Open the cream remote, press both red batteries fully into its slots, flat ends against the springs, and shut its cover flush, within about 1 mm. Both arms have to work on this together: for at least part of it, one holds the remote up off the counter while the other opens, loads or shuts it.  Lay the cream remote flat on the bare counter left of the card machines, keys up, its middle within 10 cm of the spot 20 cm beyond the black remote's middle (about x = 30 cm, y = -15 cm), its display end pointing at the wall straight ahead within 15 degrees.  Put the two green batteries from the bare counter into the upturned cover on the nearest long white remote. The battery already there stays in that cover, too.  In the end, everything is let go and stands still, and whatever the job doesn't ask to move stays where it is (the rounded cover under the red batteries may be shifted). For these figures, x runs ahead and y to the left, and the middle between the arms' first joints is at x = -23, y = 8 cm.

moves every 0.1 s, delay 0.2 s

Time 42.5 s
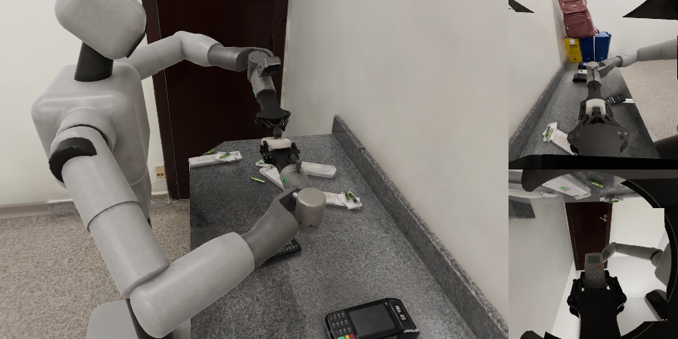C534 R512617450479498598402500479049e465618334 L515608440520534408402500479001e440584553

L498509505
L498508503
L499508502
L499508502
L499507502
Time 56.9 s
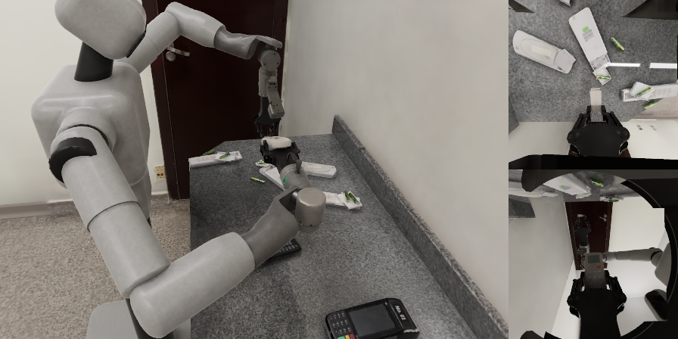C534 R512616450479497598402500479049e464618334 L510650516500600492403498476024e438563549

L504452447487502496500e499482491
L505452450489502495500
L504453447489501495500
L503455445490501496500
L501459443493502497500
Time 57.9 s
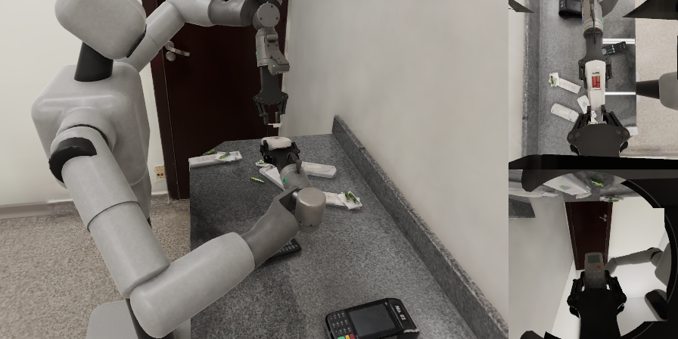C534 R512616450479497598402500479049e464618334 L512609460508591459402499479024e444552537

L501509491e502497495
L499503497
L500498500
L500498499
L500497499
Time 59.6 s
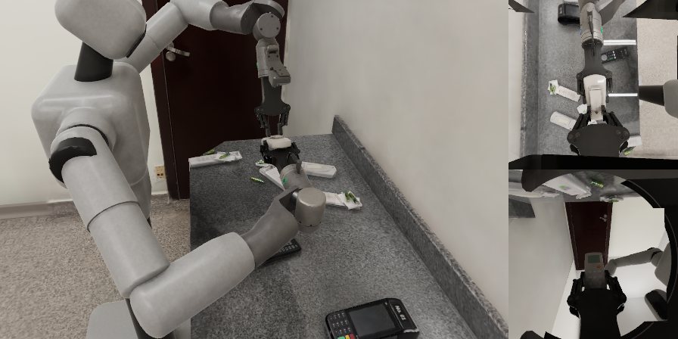C534 R512616450479498598402500479049e464618334 L513614452509590458402501479024e448552533

L499502499e499496498
L499502500
L499502499
L499502499
L499502499
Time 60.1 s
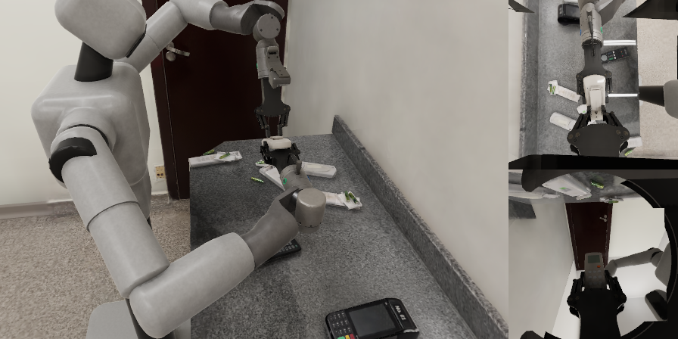C534 R512617450479498598402500479049e464618334 L513614452509590458402500479024e448551533

L499502499
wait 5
L499503500
L499504499499500500500
L499503499
L499503499
hold
hold
L499501499500500501514
L499501499500500501507
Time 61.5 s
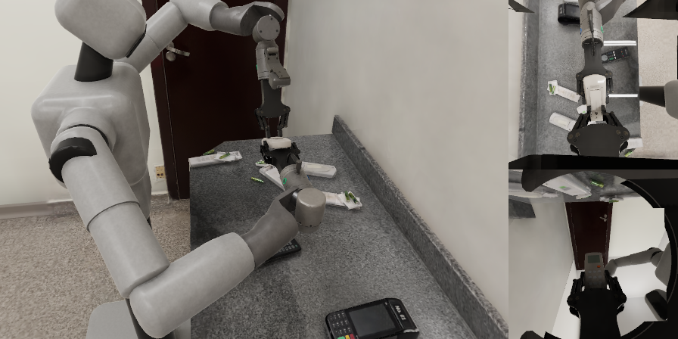C534 R512617450479497598402500479049e464618334 L513615452510590457402501479024e448552533

hold
hold
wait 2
L500498502
L500495503
L500493503
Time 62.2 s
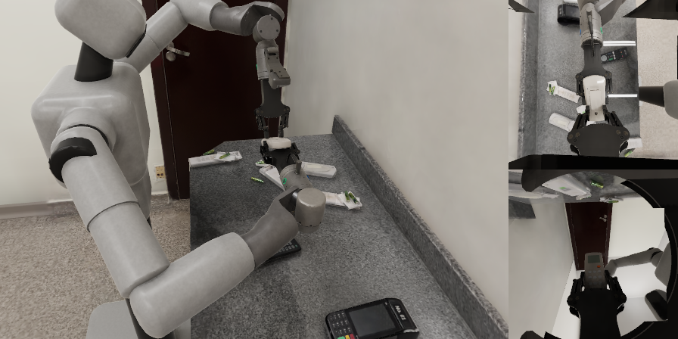C534 R512617450479498598402500479049e464618334 L513615452509590457402500479031e448552533

R501502500 L501493503
R502503499 L502492501
R502504499 L503492498
R501503499 L503498496500499499478
R500502500 L502504496500499499478
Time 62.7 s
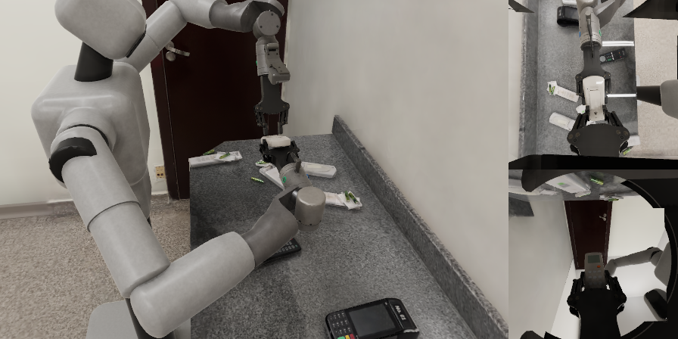C534 R512616450479497598402500479049e465618334 L512612452508590457402499480031e447551533

R500502500 L501508497500500500486e501498497
R501502500 L500508496e502498496
L501498506
L499488512
L500489511
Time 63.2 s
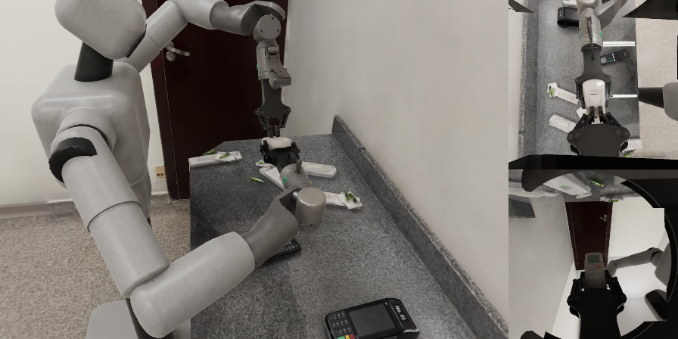C534 R512616450479497598402500479049e465618334 L513614450509590457402500480010e448550531

L502494505
L502499503
L502499503
L502499503
L502499502
L501499502
L501499501
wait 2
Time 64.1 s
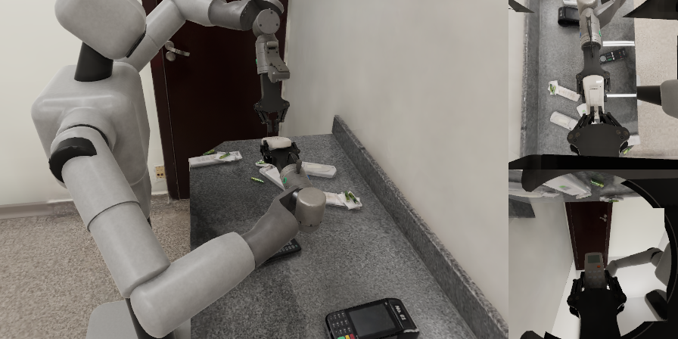C534 R512616450479497598402500479049e465618334 L512611453509590457402500480010e445549534

hold
L496506512
L491512523499500500500
L485520538497500500500
L481526546496501500500
R503500497500503508490 L476531550498504500500
R506500494500506515490 L472532549500508500500
R508502489500510523490 L469531545502514499518
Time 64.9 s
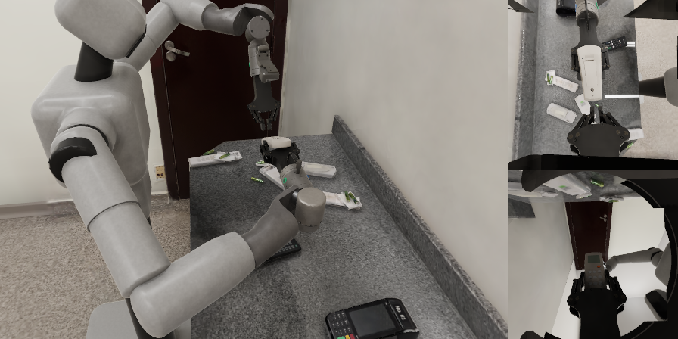C534 R513616450480497598402498480049e464618333 L507619469510588454402501481010e436555546

R511502486501512528490 L469530542504519498518e474518521
R511504485501512531490 L466530538506524498512
R511504485501513531490 L465531536508527498500
R510503486500513531490e482482481 L463532536509529497500
R509504486500512531490e484479482 L463530535509531497500
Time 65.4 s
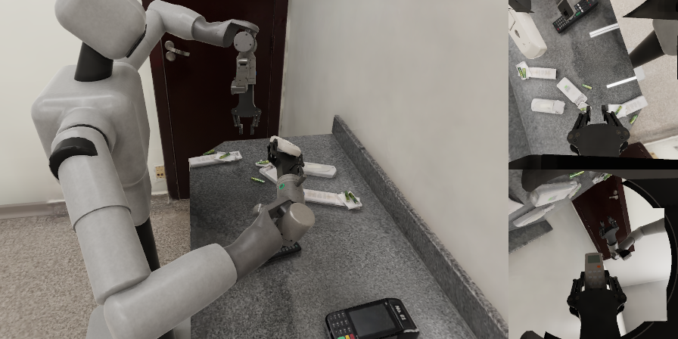C534 R518616446500490599409458496049e457616328 L494633490501591459401505510027e423562556

R509505486501511530490 L463530534509531497500e479509508
R509506486502512530490 L464530534509531497500
R510505486504512529490 L465528533509529497500
R510506486505512528490 L467527530508527497500
R512509485507513528490 L474520521505520498500
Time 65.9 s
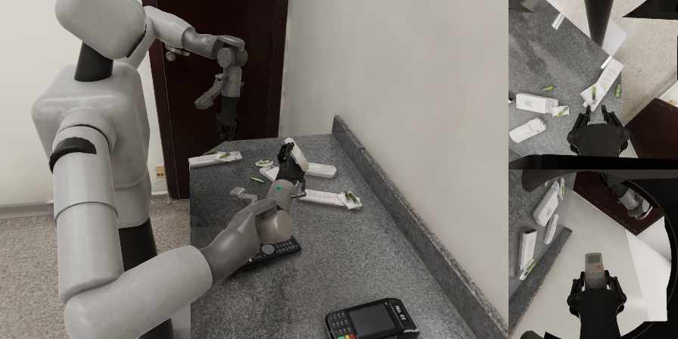C534 R526618438531496595454412511049e449607319 L474651511489598482425504566027e413568561

R511509485508513527490 L481514513503514500500
R512512485510513526490 L491506506502507500500
R513512485511514525490 L496502500
R513514484513515525490
R513514484514516524490
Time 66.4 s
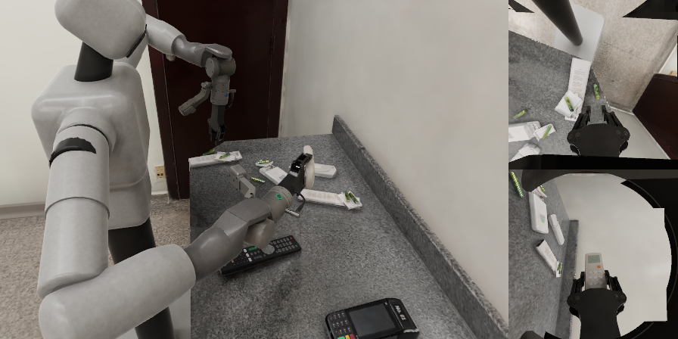C534 R533622431551502586500400502049e445602316 L465658520488599493446499584027e405573564

R513516484515516523490
R514515485516517522490
R514517485517517521490
R514517485518518519490
R516519484518519519490
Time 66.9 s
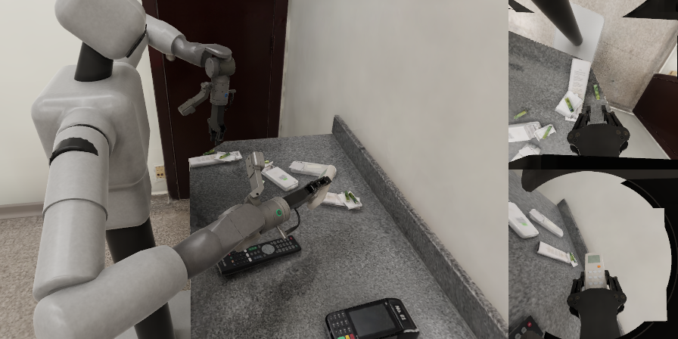C534 R542631421574511566542416466049e443604316 L465658520488599493446499584027e405573564

R516519485519519519490
R517519484520520518490
R517519483520521518490
R517519483519521519490
R518518482519520518490
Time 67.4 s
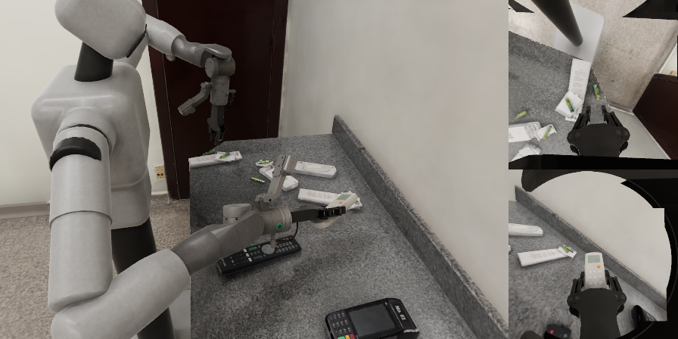C534 R549642413587521544549448430049e443614320 L465658520488599493446499584027e405573564

R518517483519520517490
R517518482519520517490
R513516488514515512490
R511514490508510507490
R506518495504505503490
